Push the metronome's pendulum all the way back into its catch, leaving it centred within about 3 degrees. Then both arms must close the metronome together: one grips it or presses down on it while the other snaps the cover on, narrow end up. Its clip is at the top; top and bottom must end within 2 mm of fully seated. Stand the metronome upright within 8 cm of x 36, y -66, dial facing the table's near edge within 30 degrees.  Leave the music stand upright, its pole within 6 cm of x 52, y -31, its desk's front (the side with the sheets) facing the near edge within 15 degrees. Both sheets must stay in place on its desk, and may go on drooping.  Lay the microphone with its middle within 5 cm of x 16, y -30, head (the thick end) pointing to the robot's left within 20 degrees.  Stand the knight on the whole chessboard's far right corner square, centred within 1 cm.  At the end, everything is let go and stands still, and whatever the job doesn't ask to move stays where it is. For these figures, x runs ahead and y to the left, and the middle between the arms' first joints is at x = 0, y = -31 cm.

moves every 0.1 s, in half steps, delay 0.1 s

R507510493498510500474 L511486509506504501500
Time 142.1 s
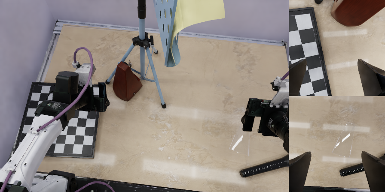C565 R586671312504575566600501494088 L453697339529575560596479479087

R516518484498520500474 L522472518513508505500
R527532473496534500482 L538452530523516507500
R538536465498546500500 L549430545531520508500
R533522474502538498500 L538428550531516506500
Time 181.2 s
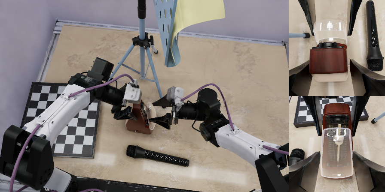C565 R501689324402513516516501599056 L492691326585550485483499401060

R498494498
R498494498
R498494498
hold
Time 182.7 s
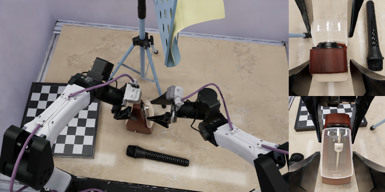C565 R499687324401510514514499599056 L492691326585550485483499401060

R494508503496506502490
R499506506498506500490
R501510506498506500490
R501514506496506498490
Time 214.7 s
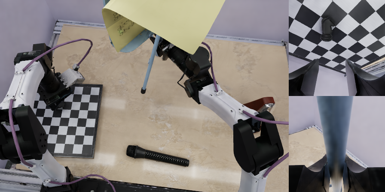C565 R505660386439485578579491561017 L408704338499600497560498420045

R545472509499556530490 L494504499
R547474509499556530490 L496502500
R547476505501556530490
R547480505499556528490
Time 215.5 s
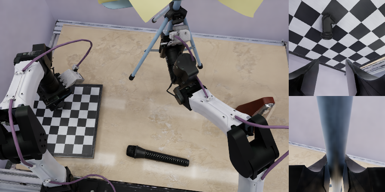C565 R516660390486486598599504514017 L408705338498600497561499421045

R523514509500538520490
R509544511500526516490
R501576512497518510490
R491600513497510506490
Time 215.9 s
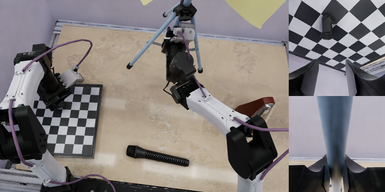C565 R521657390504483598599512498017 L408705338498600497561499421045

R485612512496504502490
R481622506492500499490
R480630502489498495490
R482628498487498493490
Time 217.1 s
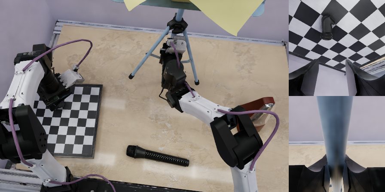C565 R521681393507495600600505493017 L408705338498600496561498421045

R488600487483496492490
R488596487485496492490
R488590487485496494490
R488588487487496493490
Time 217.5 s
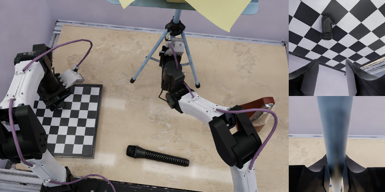C565 R522686392507500600600501493017 L408705338498600496561498421045

R488586485487496493490
R488582487489496495490
R488576487491496495490
R486570487494496497490
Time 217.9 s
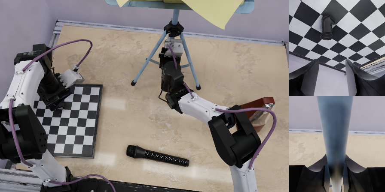C565 R522689392507504600600499493017 L408705338498600496561498421045

R488564487494496499490
R487560489
R487556489
R487556489
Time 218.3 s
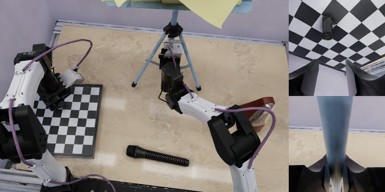C565 R522691392507505600600498493017 L408705338498600496561499421045

R487548489
R487532493
R491520495
R492518497
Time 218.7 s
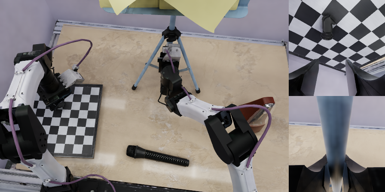C565 R521695391506505600600497494017 L408705338498600496561499421045

R494516497
R494516499
R494514499
R494514499
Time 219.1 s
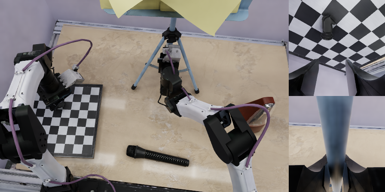C565 R521695391506504600600498494017 L408705338498600496561499421045

R494512499
R496512498
R498512498
R498512498
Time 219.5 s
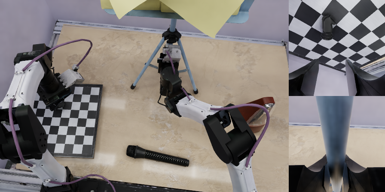C565 R521696390506504600600499494017 L408705338498600496561499421045

R500510498
R500510498
R500508500
R502508500
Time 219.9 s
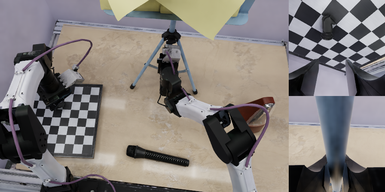C565 R520696390505505600600499495017 L408705338498600496561499421045

R502506500
R502506500
R502506500
R502506500
R502506500
R502506500
R502504500
R502506500
R502504500
R502504500
R502506500498500496516 L502508504493500509500
R502504498498500498516 L503514508488502518500
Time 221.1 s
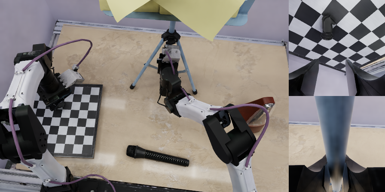C565 R520696390505505600600499495017 L408705338498600496561499421045

R502504498498502498515 L501526512479506529500
R512500499 L501532510470508540500
R516494480504508500500 L501530508469508544500
R513492458508508501500 L494526503471506546500
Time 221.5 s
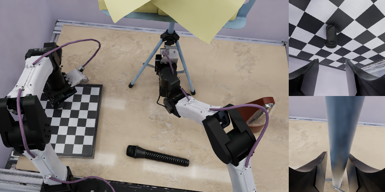C565 R518698390502508600600498499032 L409711342486598487558497418045

R511490436510508501500 L489528495478502539500
R511482420510510501500 L487534491484500532500
R511460418515512504500 L487534489488500521500
R513438420519514508500 L489534491494500517500
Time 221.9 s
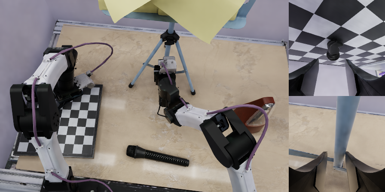C565 R517706378499512599600494502032 L409717343473594478557497418045

R516426446521514510500 L493524493497502512500
R521430451521514510500 L495522489497502510500
R523442457519516508500 L496522484493502509500
R527456453515516506500 L498522482493502509500
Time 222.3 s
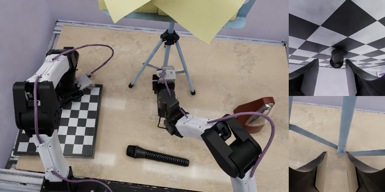C565 R516702370498508600600495502032 L408719344472594480557499418045

R521456457513514507500 L498522482493502509500
R521452469513514507500 L498518480493502509500
R523452475513514509500 L498512482493502509500
R524454479513514509500 L498510480491502509500
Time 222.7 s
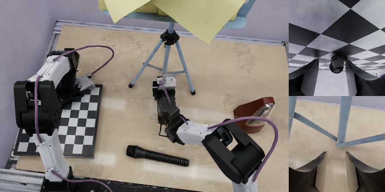C565 R515701364499507600600495502032 L408721344472594480558500418045

R523462475513514507500 L498508480491502509500
R521462475511514507500 L498508480491502509500
R519462476511514507500 L498508480491502507500
R522460477511514507500 L498506482493502507500
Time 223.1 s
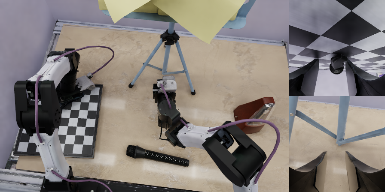C565 R515701361499507600600495501032 L408722343470593479557500418045

R522460483513514507500 L498504486495502505500
R523462489511514507500 L499502490
R523464493511512507500 L499502494
R523464493511512505500
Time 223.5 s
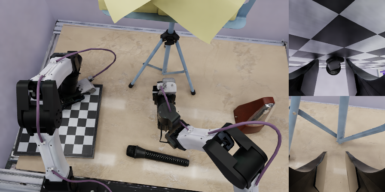C565 R515700360499506600600495501032 L408722342467592477556499417045

R521464493511512505500
R522464495511512507500
R518466496509510507500 L504502500
R512476499507508505500
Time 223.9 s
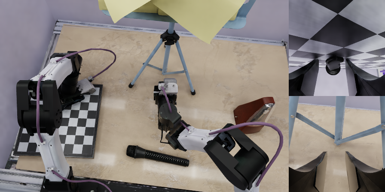C565 R517697359503503600600497498032 L408722342467592477556499417045

R508492499
R502504500
R500510498
R498512498
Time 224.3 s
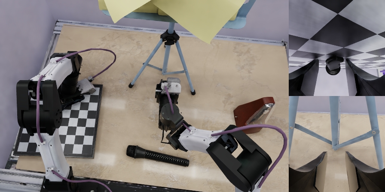C565 R518694359505501600600499495032 L408722342467592477556499417045

R498512498
R498510500
R498510500
R498510500
R498508500
R498508500
R498508500
R498508500 L502500500500500498494
R498508500 L502500500500500498494
R498508500 L502500500500500500488
R498508500 L502500502500500500488
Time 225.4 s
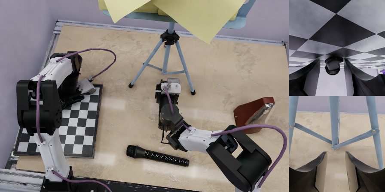C565 R518695359505501600600499495032 L408722342467592477556499417038

R500508500 L502500502500500500488
R500506500 L500500502502498500488
R500506500 L500500502502498500488
R500504500 L500500502502498500488
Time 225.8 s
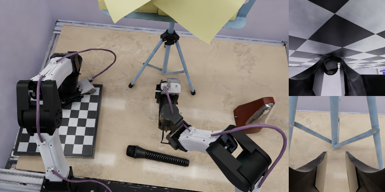C565 R518695359505501600600499495032 L408722341467591476556499417024

L500500502502500500488
L500500502502500500494
L500500502502500500494
L500500502502500500494
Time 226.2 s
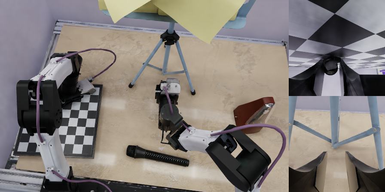C565 R518696359505502600600498495032 L408722341467591476556499417024

L500500502502500500504
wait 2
L502478502505500491500
L502456502510500485500
L513448507517500476500
L516442512523500471500
L516448518529500469500
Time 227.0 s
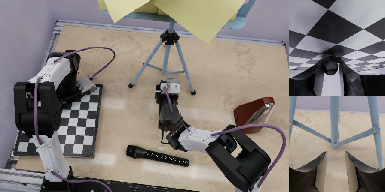C565 R518696359505502600600498495032 L411720342479596481558497419024

L521458522530500464500
L527470523532502462500
L529472527534502462500
L532472531536502462500
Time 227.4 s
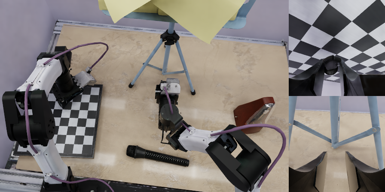C565 R518696359505502600600498495032 L416717343499600494561496421024

L532470535540502461500
L532470537542500461500
L533470538542500461500
L535468542544500461500
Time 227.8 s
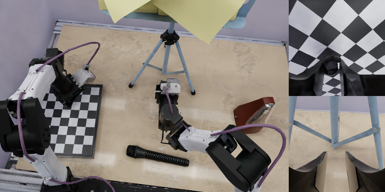C565 R518696359505502600600498495032 L422717345520598508562493422024

L536466546546500462500
L536466546546500462500
L536464548548498462500
L534462550550496460500
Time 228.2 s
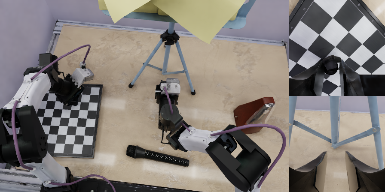C565 R518696359505502600600498495032 L429716347539589523562493422024

L534460550550494460500
L534458554550494460500
L535454558552494460500
L535452558554494460500
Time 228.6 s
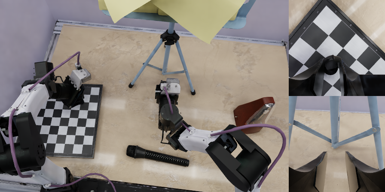C565 R518696359505502600600498495032 L435717349555574538564492423024

L533450559554492460500
L533446561556492459500
L532440565556492461500
L530436565558492461500
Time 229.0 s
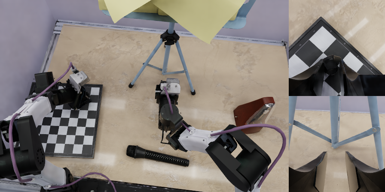C565 R518696359505502600600498495032 L442717351567554551565490425024

L526434565558492463500
L521442562555492469500
L517456556547494474500
L508470549536496484500
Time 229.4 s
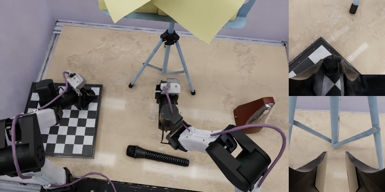C565 R518696359505502600600498495032 L446715355572532562567491427024

L499476544529496493500
L494480537524496499500
L494488531520496502500
L493492523514496502500
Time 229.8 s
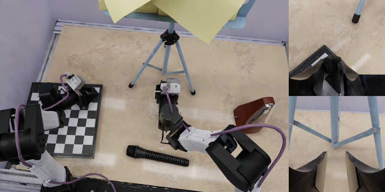C565 R518696359505502600600498495032 L447715358573523565567494426024

L492498521512496503500
L492500521510496503500
L492504521510496503500
L492504519508496503500
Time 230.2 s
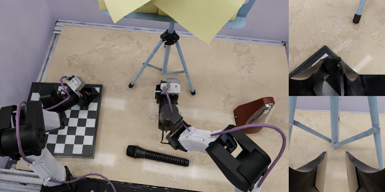C565 R518696359505502600600498495032 L447717358573522565567495426024

L492498519509496505500
L492492519509496505500
L492492519509496505500
L492492519509496505500
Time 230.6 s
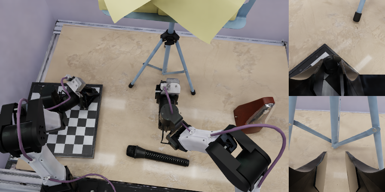C565 R518696359505502600600498495032 L447718358573522565567495426024

L492492519509496505500
L492492519507496505500
L492494517506496503500
L492494517504496504500
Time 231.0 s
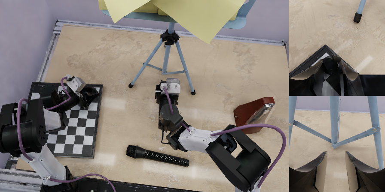C565 R518696359505502600600498495032 L447717358573521565567496426024

L494494515504496504500
L495494513
L497494508
L499496506
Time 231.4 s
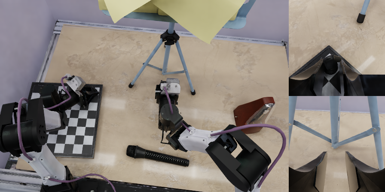C565 R518696359505502600600498495032 L446717360571521567569497427024

L498498502
hold
hold
hold
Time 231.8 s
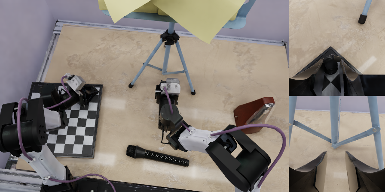C565 R518696359505502600600498495032 L446717361571521567569498428024

L502502500
L502506500
L502506500
L502506500
L502504500
hold
